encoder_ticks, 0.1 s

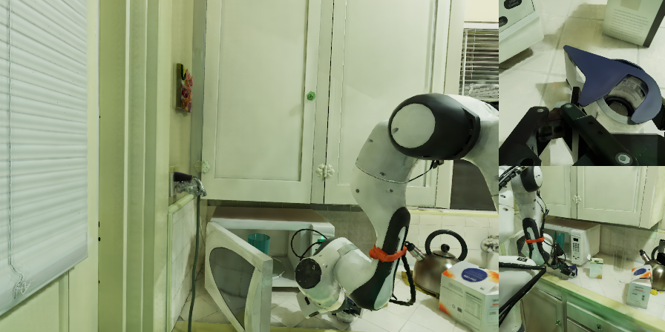R joints 7 19 -6 -137 -94 136 -30, 524 -123 27, 35 -72 -60, -90 -44 0, 67. Camera -86 509 516, 91 -42 -5, -41 -91 4
2132,2261,1976,491,977,3591,1705,67

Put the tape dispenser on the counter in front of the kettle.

2134,2257,1978,487,978,3588,1706,31
